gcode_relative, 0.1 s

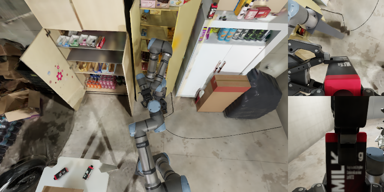R 30 20 626, -52 79 -32, 85 50 -14, 51. L 27 37 666, 6 -34 -94, -52 79 -32, 43. Camera -11 518 1725, 11 -48 -87, -98 -22 0

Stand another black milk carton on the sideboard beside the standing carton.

T1 G91 G1 X-14.0 Y-12.2 Z2.8 A0.4 B1.1 C2.5 S10.2
T2 G91 G1 X-0.6 Y5.1 Z13.0 A0.0 B0.0 C0.0 S79.6
